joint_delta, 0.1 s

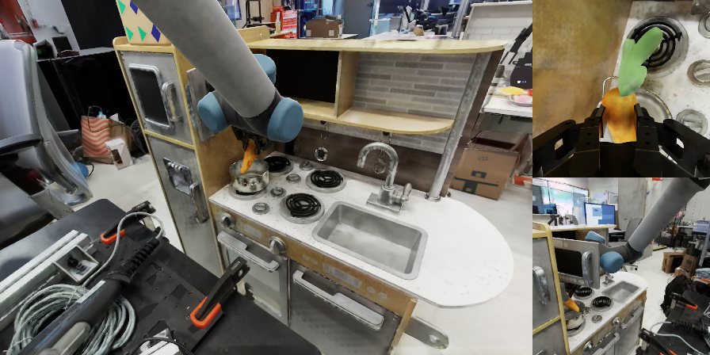R joints -185 -43 95 -155 -65 -18, 722 178 209, 25 40 -88, 32 -89 -31, 29. Camera 195 -331 571, 63 55 -54, 63 -78 -5

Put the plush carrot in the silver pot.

R501502499499500500471
